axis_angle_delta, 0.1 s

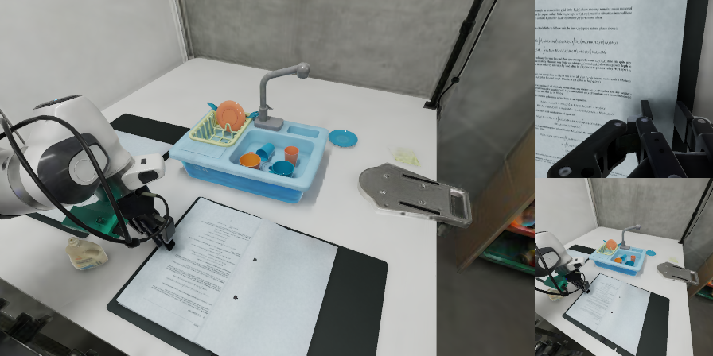R 459 -18 25, 1 -27 -96, 2 96 -27, 27. Camera 223 -369 559, 67 29 -69, 39 -92 0

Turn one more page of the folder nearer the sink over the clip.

position: 0.3 -2.0 2.4; rotation: -0.31 0.64 0.70 1.1; gripper: 2.5
